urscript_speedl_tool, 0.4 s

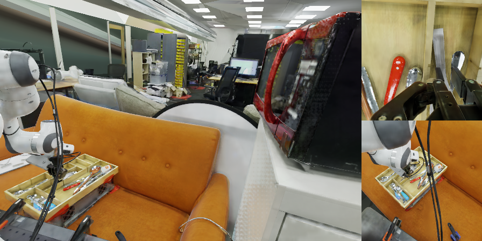R -630 690 794, -3 100 -5, -93 -1 37, 18. Camera 838, 2 35 94, 100 -6 0

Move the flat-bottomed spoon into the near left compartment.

speedl(in_tool([0.003, -0.001, 0.021, -0.01, -0.01, 0.00]), a=5)
rq_move(201)
